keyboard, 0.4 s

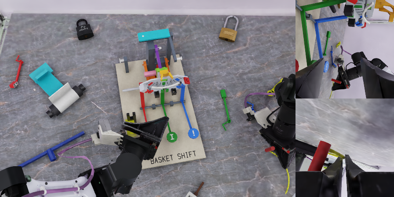R 380 833 186, -3 89 -45, 84 27 48, 4. L 25 727 259, 35 21 92, 17 -97 15, 60. Camera 868, -1 91 42, 100 1 0

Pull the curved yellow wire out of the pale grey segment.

R> d1 f7 w2 e1 l1 x4
